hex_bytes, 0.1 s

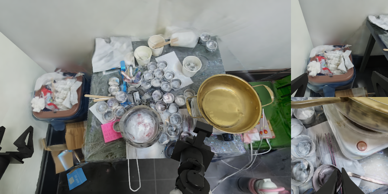R 129 559 79, 24 73 63, 94 0 -35, 7. L -419 500 99, 2 32 95, 100 1 -2, 89. Camera 600, -4 93 38, 100 4 0

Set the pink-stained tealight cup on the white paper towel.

8387EF77B84B84D7CDFAB800800800800800800026
